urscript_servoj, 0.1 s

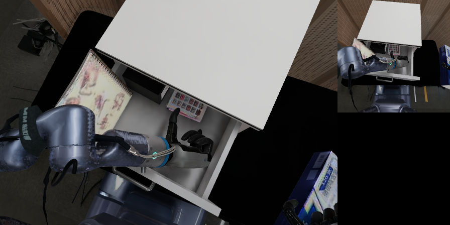R joints 8 9 23 -78 -119 112 37, 279 -303 605, 24 7 -97, 40 90 17, 50, tips -9 95 120, -21 136 143, -21 85 84, -35 80 71, -51 87 61. L joints -108 -43 -37 -81 37 -54 97, 390 -51 495, 88 16 -45, -19 -75 -63, 81, tips -17 87 130, -11 154 138, 6 84 83, 22 84 71, 39 90 64. Camera 267 -44 1050, 22 8 -97, 35 -94 0
servoj([0.1384, 0.1505, 0.3957, -1.3647, -2.0818, 1.9466, 0.6400]) # right
rq_move(121) # right
set_thumb([-0.009, 0.095, 0.120]) # right
set_index([-0.021, 0.136, 0.143]) # right
set_middle([-0.021, 0.085, 0.084]) # right
set_ring([-0.035, 0.080, 0.071]) # right
set_little([-0.051, 0.087, 0.061]) # right
servoj([-1.8924, -0.7544, -0.6524, -1.4095, 0.6481, -0.9444, 1.6876]) # left
rq_move(36) # left
set_thumb([-0.017, 0.087, 0.130]) # left
set_index([-0.011, 0.154, 0.138]) # left
set_middle([0.006, 0.084, 0.083]) # left
set_ring([0.022, 0.084, 0.071]) # left
set_little([0.039, 0.090, 0.064]) # left

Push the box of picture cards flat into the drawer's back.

rq_move(171) # right
set_thumb([-0.009, 0.094, 0.121]) # right
servoj([-1.8983, -0.7269, -0.6111, -1.4761, 0.6562, -0.8099, 1.5182]) # left
rq_move(21) # left
